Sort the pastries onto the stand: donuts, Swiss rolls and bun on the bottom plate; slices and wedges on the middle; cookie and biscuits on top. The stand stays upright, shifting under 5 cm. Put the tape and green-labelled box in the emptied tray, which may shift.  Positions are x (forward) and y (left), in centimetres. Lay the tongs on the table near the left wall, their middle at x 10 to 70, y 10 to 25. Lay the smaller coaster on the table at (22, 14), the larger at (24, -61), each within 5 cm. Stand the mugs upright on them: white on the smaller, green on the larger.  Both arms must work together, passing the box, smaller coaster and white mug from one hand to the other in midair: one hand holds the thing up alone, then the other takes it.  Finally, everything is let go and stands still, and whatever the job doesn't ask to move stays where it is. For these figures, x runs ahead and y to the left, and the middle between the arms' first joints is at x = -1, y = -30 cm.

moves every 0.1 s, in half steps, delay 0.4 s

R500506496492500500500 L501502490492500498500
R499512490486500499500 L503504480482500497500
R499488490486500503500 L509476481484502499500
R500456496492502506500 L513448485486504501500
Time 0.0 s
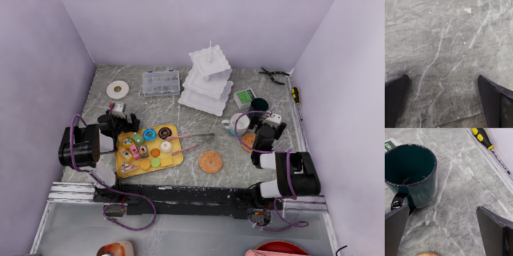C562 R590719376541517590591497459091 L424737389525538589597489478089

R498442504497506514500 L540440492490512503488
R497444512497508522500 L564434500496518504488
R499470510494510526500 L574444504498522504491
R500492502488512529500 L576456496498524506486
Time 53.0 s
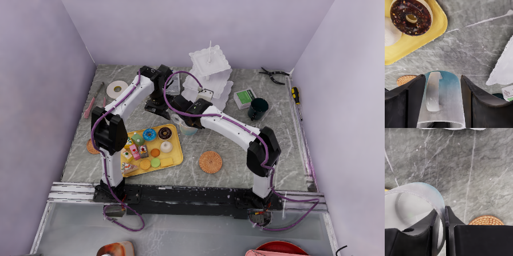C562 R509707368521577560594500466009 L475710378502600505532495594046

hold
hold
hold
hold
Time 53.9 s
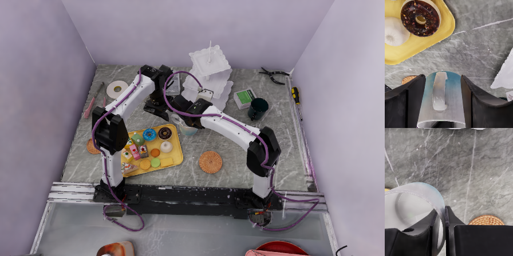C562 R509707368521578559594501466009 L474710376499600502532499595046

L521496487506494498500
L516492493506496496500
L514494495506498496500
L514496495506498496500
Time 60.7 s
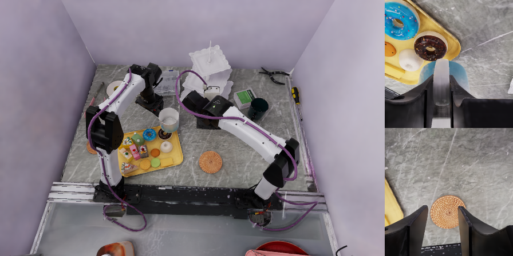C562 R519693357511584554599491494042 L459712380498600504556498583016

R485490489497466512500 L418490473492532502490
R483490489499464512500 L418490471492534500490
R483490489499462512500 L420490467492536500490
R483490489499458512500 L410490463490540499490
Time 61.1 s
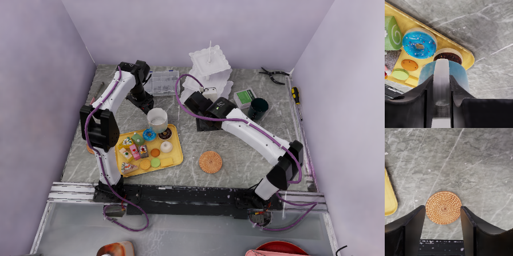C562 R519694355503586551599491509049 L447712381498600502568500574016

R483488491501466512500 L424490464490532499490
R481490491501464514506 L422494462492534498490
R479492489501462514506 L424496462494538498490
R479494489501458512500 L416498463494542498490
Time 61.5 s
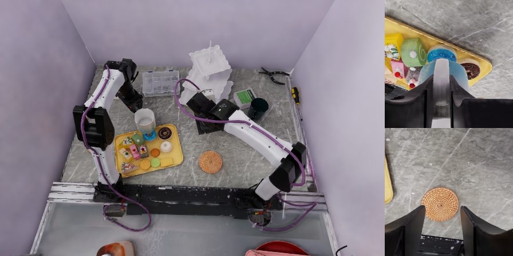C562 R518695353497587549597491523049 L435712382498600501577501564016

R480490493501466514500 L430498466494534498490
R477494491501464514500 L426502468498534498490
R477498489499464512500 L426506470500536498490
R475504485499460512500 L416510469502540500490
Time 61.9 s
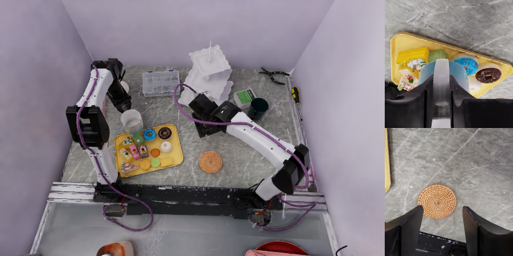C562 R518697351490588546593491537054 L423713381499600500585501553016

R475498489501466512500 L430506472502532500490
R475502489501462512506 L426508470504534502490
R473502488501460514506 L428512468504536502490
R471506486499456514500 L420518465504540502490
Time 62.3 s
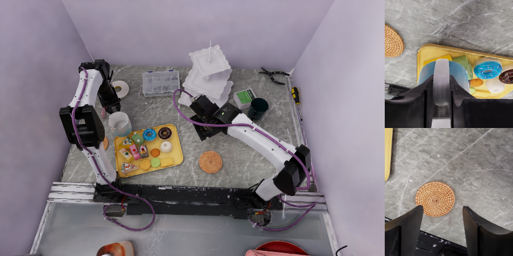C562 R517699350485590542587492549054 L411714379500600500591500542016

R473500488499464514500 L436512468504532502490
R469502486501460514500 L434514464504530504490
R467508484499454514500 L437520458502528504490
R471510482499456514500 L447518457500524502490
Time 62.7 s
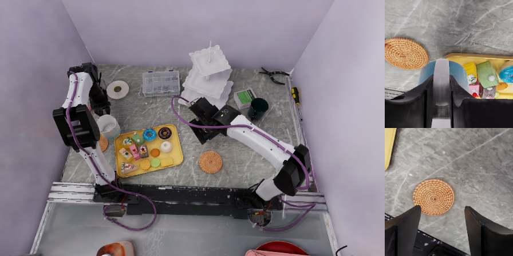C562 R517703348481591537579492561060 L400718378501600502596499529016

R469512480499448516505 L453514455498518502490
R465516478499442518505 L464510458498512502490
R462520472499436520500 L482504465498510502490
R460518470499432522500 L492498468498506502490
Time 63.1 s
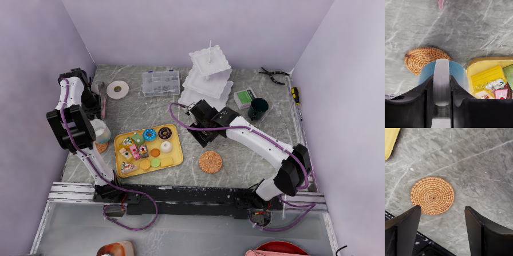C562 R516706346477592531569493572060 L390722374501600502598498519016

R456516470501430524500 L499492476
R454512469502430526500 L501490476
R454514467504430528500 L501490476
R452514465504428530500 L500490474
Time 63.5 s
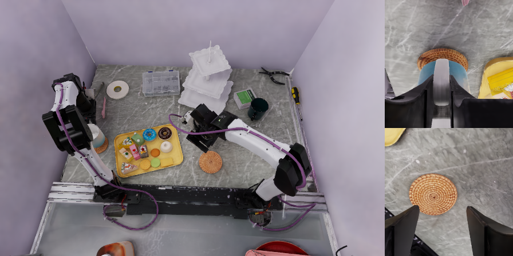C562 R515713343472594521551496586065 L385724372502600502599498515016

R452520461504428532500 L501490478
R450520459504428532500 L499492484
R449524455504428534500 L499498488
R449522455504432534500 L499504490
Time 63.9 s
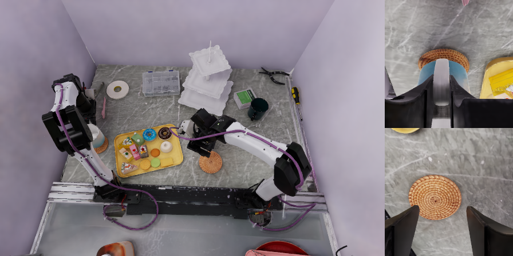C562 R514719339465593510527500596065 L385724371501600503599498514016

R454516463502444532500 L499504490
R458510466502454528500 L500504494
R460506470500462526500 L500502496
R466508468497466522500
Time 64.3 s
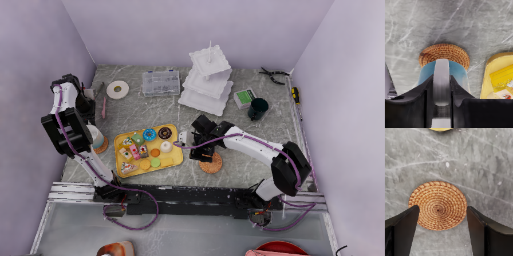C562 R512726334459591499499501600065 L385723370501600504599498513016

R470508468495470520500
R472508470495474520500
R474508469493476518500
R476510469493478516500
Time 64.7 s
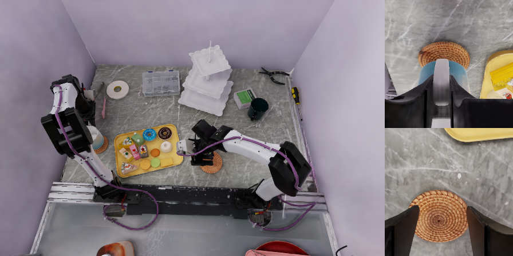C562 R510729332455589493485499599065 L386723369501600503599498514016

R478508469493480514500
R478504471493482514500
R479500475493484514500
R477496479493486516500
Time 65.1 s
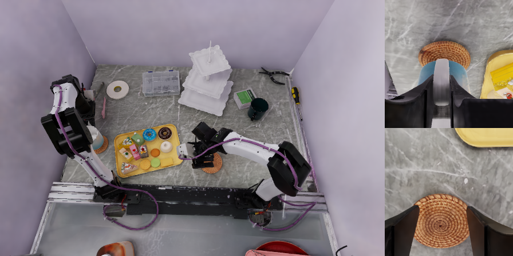C562 R510731330455589491479499598065 L385723369501600502599499514016

R477496479493488516500
R477496479493488516500
R477496479493488514500
R479494481493490514500
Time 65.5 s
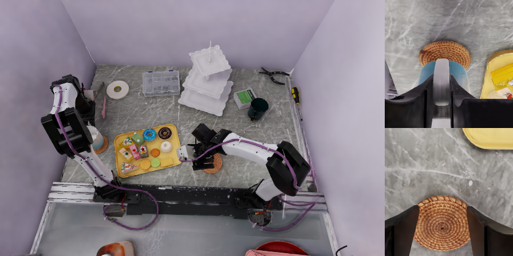C562 R510732329456589489476500597065 L385723369501600502599499514016

R481492485495492512500
R487494489494494508500
R494496492496498504500
R498496498
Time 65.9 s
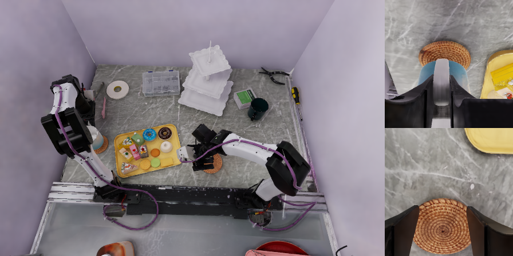C562 R509733328453587487473500596065 L385723369501600502599499514016

hold
hold
hold
R496504506502502502500 L500504502500506502490
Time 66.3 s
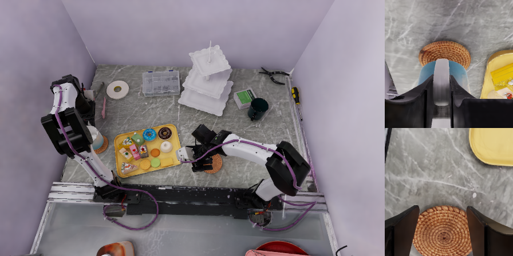C562 R507732326450585484471501596065 L385723369501600502599499514016

R491508513504502504500 L500508504498512506490
R493524510504504504500 L504516506498516508490
R496540508502506502500 L507522512501522510490
R506548502 L509528514502520508490
R508542500498506496500 L507530514502516506490
R504524502498506498500 L501524512504510506490
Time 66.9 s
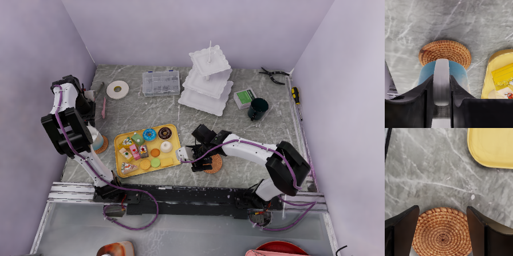C562 R506732327448584485471499596065 L385724368500600500599500512016

R500512506 L497518510502508504490
R506508506500502498500 L495512510502506504490
R516510503 L495506510504506504490
R537512508500498494500 L497506510504504504490
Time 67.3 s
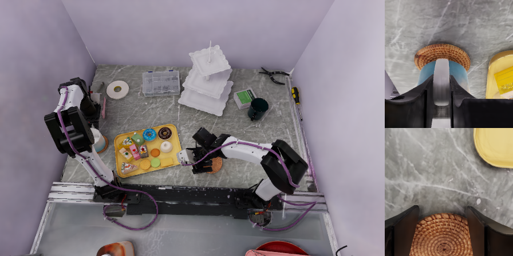C562 R507738326449584484471500596065 L388728368499600499600501505016

R557512513499496490500 L497506510
R577510524501498488500 L497504510502504502525
R598512530503500484500 L497502512504504504525
R608512534503498480500 L497502510502504502523
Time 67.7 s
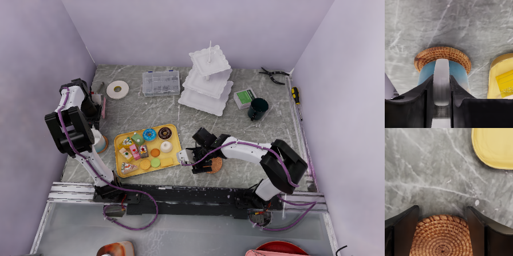C562 R507738326448584484470499595065 L388729368498600499600502504016

R612512532505498478500 L499502510
R612510530505496478500 L500502508
R614510531505496476500 L498502508
R616510529505496476500 L500502508
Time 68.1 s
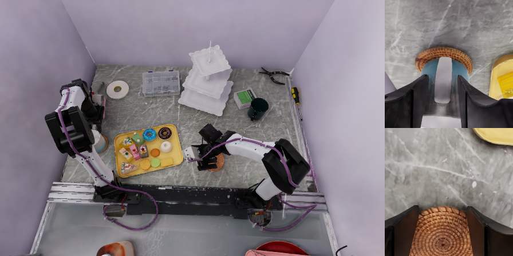C562 R516738332448584485471499596065 L388729368497600498600503503040

R614510529502496474500 L500502508
R616510531502494474500 L500502508
R618510533504494472500 L500500508
R616510535504494470500 L498500508
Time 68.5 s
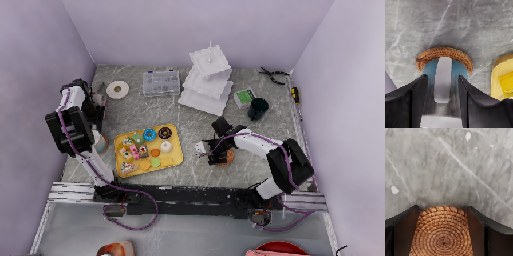C562 R527738338450586487471498596065 L388729368497600498600503502040

R606510530502494472500 L498498508
R587510521499494476500 L498498506
R579508517499496478500
R571508514499496478500
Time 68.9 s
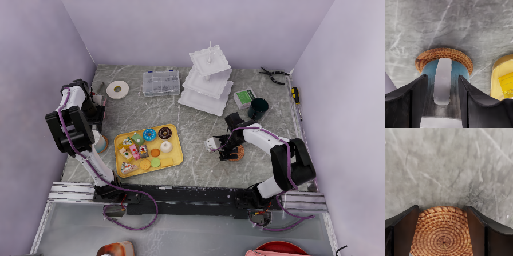C562 R541738344455589490472496596065 L388730368497600498600503502040

R567508514497498478500
R561508512497498480500
R557508511497500482500
R548508507497500484500
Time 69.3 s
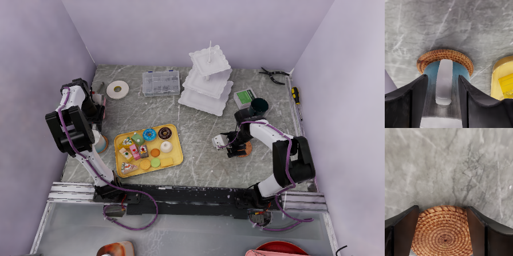C562 R549738347458591491471496596065 L387729369497600499600503502040

R547508507497502484500
R547508507495502484500
R549508509495504484500
R549508511495506484500
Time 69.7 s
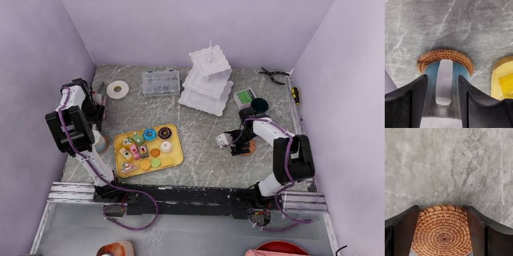C562 R553738349460591492471496595065 L387729369497600499600503502040

R543508508497504484500
R538508504497502484500
R534508502497502484500
R534508502497502484500
